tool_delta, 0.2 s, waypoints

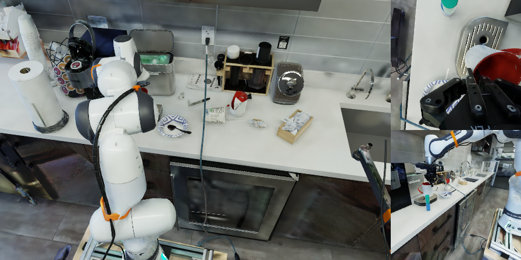R -274 953 1038, 2 100 6, -7 -6 100, 7. Camera 1112, 0 75 66, 100 0 0

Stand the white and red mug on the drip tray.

R503505509498501497493
